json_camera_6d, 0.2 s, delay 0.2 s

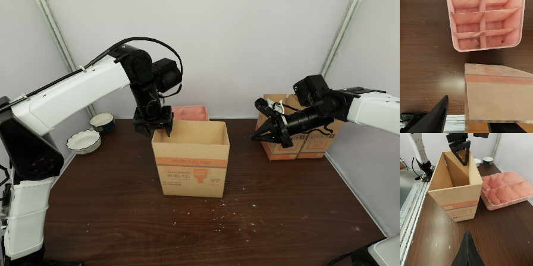R 165 12 538, -83 34 44, 15 -61 77, 0. L -129 2 571, 3 62 78, 100 -4 -1, 59. Camera 582, 0 -77 -64
{"right": {"position": [0.165, 0.012, 0.538], "rotation": [-0.532, -0.712, -0.458, 0.154, -0.613, 0.775], "gripper": 0.000}, "left": {"position": [-0.129, 0.002, 0.571], "rotation": [-0.023, -0.785, 0.620, 0.999, -0.037, -0.010], "gripper": 0.059}}

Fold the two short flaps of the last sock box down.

{"right": {"position": [0.165, 0.012, 0.539], "rotation": [-0.533, -0.711, -0.458, 0.156, -0.615, 0.773], "gripper": 0.000}, "left": {"position": [-0.131, -0.047, 0.525], "rotation": [-0.023, -0.913, 0.406, 0.998, -0.042, -0.036], "gripper": 0.060}}
